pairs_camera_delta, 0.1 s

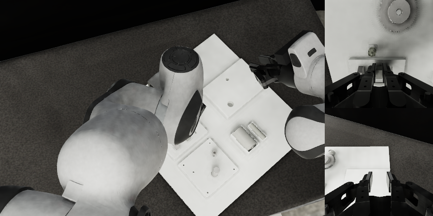R 241 -108 1002, -46 -22 86, 76 -60 25, 27. L 55 58 1042, 6 45 89, 77 -59 25, 12. Camera 1033, 0 -36 -93

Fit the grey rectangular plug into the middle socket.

R: position x=+0 y=+0 z=+0 rotation rx=+0.0 ry=+0.0 rz=-0.1 grip=+1 | L: position x=+0 y=+3 z=+5 rotation rx=-0.2 ry=-0.2 rz=+0.1 grip=-11
